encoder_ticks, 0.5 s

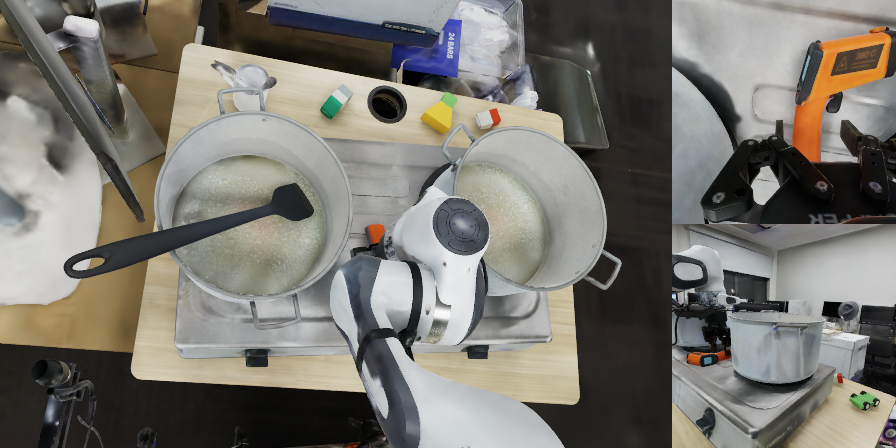R joints -2 -9 -9 -144 -4 142 -14, 468 -94 136, 9 -6 -99, -12 99 -7, 65. Camera 306 200 983, 24 -24 -94, -5 -97 23
2023,1951,1951,406,2000,3669,1891,65

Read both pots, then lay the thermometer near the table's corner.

2022,1944,1951,395,1996,3677,1887,22
